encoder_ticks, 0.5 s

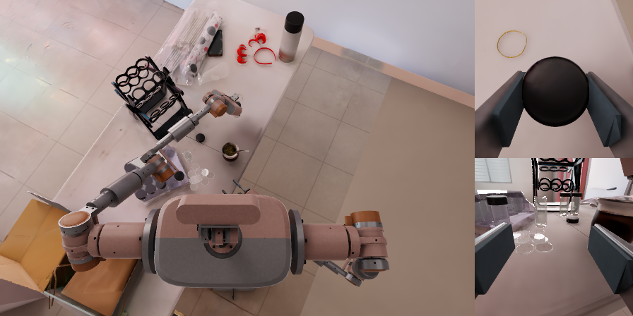R joints 87 -75 -143 -83 30 -20 -22, 260 6 88, 72 69 -4, 69 -72 1, 60. L joints -133 -108 138 -46 -21 57 -2, 667 -19 105, 36 -37 -86, -70 -71 1, 44. Camera -43 -42 1355, 33 1 -94, 1 -100 -1
3034,1199,421,1106,2393,1816,1799,60,533,821,3618,1520,1813,2698,2026,44

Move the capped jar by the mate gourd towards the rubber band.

3034,1199,421,1106,2393,1816,1799,59,524,826,3654,1555,1780,2659,2017,3
